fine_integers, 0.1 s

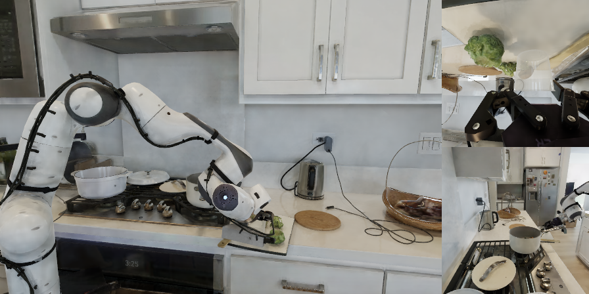R 684 -104 74, 73 46 -51, -52 85 1, 68. Camera 53 -810 489, 55 82 -16, 83 -55 0
68425,-10421,7408,-5683,20426,3422,6768

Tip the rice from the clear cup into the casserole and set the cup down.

68083,-10459,6039,-5904,20444,3301,6744
